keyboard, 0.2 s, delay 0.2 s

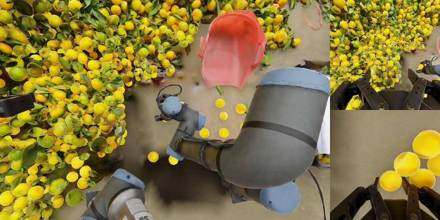R 83 930 155, 0 100 0, 96 0 28, 57. L -303 351 94, -6 87 48, 99 0 13, 88. Camera 958, 8 97 21, 100 -8 0

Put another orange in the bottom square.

R> d25 r33 w15 i1 e3 z9
